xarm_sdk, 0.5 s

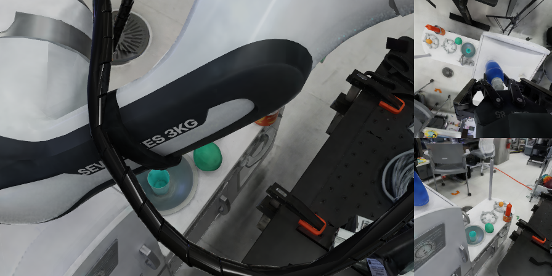R 587 379 467, 0 0 -100, -33 94 0, 48. Camera 277 413 1077, 25 -31 -92, -78 -62 0
arm.set_servo_cartesian([587.0, 379.2, 467.2, -179.9, 0.2, -160.7])
arm.set_gripper_position(471)

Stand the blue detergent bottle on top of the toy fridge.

arm.set_servo_cartesian([589.1, 382.6, 454.4, -180.0, 0.2, -160.6])
arm.set_gripper_position(81)
